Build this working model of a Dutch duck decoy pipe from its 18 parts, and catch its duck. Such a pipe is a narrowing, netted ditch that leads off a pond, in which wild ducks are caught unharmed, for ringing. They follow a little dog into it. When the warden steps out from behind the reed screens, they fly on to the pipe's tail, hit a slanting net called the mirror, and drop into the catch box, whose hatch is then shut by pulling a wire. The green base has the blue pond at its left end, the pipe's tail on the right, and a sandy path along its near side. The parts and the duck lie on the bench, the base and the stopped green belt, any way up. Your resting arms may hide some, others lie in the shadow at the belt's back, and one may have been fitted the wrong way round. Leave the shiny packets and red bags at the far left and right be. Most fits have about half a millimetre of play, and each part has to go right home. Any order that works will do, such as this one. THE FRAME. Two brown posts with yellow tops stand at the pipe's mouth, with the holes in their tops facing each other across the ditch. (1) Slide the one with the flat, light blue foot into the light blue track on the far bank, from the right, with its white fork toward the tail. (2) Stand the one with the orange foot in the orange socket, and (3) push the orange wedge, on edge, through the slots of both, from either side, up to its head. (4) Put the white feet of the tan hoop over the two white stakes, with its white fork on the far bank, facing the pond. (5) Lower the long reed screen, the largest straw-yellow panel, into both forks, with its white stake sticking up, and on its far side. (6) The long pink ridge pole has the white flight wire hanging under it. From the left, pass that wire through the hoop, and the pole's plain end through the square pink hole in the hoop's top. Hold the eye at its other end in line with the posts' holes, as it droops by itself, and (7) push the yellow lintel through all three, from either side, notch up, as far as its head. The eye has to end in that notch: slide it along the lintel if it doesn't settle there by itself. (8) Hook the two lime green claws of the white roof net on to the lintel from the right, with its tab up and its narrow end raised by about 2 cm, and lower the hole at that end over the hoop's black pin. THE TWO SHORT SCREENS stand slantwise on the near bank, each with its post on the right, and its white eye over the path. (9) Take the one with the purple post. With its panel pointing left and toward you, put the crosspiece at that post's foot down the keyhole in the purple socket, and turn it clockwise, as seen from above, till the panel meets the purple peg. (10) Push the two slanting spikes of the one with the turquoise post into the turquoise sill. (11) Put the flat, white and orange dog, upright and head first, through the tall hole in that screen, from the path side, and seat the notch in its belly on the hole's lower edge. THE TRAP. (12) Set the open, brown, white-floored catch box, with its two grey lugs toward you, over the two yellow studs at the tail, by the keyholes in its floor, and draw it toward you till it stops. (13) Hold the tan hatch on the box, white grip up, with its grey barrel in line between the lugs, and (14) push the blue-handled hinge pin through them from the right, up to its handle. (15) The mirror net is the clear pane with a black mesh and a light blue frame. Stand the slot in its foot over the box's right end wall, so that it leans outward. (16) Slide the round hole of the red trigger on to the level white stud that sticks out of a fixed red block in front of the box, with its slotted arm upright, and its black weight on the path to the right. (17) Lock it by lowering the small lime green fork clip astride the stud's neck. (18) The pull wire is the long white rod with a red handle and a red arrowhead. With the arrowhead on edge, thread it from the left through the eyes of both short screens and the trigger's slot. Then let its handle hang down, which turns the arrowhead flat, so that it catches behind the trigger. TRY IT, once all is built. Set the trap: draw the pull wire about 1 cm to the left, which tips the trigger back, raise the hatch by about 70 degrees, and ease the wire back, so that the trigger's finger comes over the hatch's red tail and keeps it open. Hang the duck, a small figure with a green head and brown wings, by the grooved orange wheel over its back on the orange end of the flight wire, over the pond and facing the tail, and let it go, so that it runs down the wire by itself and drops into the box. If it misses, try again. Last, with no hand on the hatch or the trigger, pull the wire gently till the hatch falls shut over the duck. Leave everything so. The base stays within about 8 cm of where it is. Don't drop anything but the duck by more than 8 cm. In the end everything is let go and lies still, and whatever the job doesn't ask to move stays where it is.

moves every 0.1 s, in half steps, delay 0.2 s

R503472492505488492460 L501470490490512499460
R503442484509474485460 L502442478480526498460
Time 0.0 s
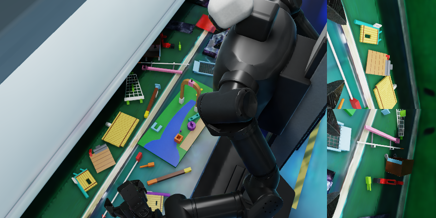C556 R550790547420560505508502600093e638730468 L448789355448556564577498564092e564735332

R505426484514468481460e551444555 L497424470474532500460e470448409
R507428485514468479460e549440557 L499426470472530500460e468442413
R508436481514468479474 L501434470472530500474
R506440482514468479484 L500438472474530500484
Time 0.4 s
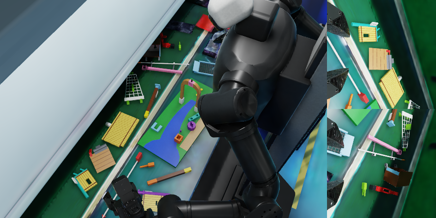C556 R551780544426568495491497600052e644724475 L448778351460565565587504550050e559729322

R508452483514468479494 L499448470474530498495
R505458484514468481500 L499454470474532500500
R508466483512470481500 L499464470474532500500
R507470485512470479500 L499470468474530498500
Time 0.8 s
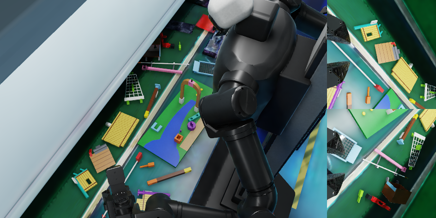C556 R552769540439578487468491594031e649714486 L449767346475577559595510528030e552720310

R507476485514468479500 L499476468474530498500
R505480484514468481500 L497480470474530500500
R506486482512468481500 L499484470474528500500
R506488482512468481500 L499486470474530498500e465440469
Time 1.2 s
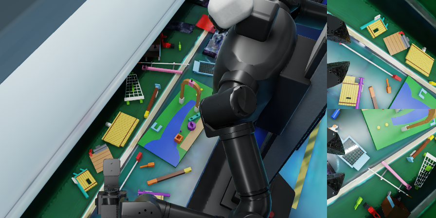C556 R553763536454587482447489584031e650707496 L450762340488587548599512504030e543711302

R506488482512468479500 L499486470474530498500e462434471
R508488483512468479500 L501486468474530498500
R503492490509482489500 L502492480484518499500
R503492490507484491500 L497494484486514499500
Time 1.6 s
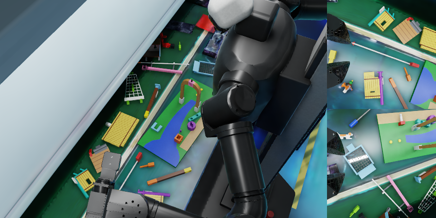C556 R555761533472594481428492569031e649700505 L450759334498594534598509481030e537701297

R505492490507482489500 L500492482484518499500e479456488
R503492490507480489500 L498490482484518499500e479450488
R503496494505488492500e494472522 L501494486490510499500
R503496494505490494500e496470520 L501496490492508499500
